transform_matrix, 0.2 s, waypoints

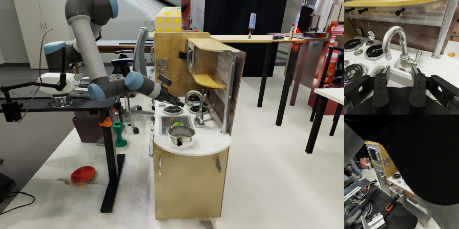R 693 -259 219, 72 45 -53, 48 -88 -9, 42. Camera 637 -1316 612, 2 92 -40, 100 -2 0
matrix: 0.504 0.475 0.722 0.693 0.186 -0.875 0.447 -0.259 0.844 -0.091 -0.529 0.219; gripper: 0.042

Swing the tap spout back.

matrix: 0.449 0.411 0.793 0.689 0.210 -0.912 0.354 -0.220 0.869 0.008 -0.495 0.228
